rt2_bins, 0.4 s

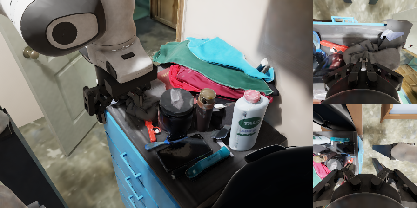R 326 -226 306, -1 -1 -100, -100 0 1, 85. L 497 -13 79, 36 9 -93, -2 100 9, 10. Camera 172 -588 744, 39 56 -73, 82 -57 0

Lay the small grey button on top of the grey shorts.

0 128 128 128 128 128 128 0 128 128 129 128 128 127 185
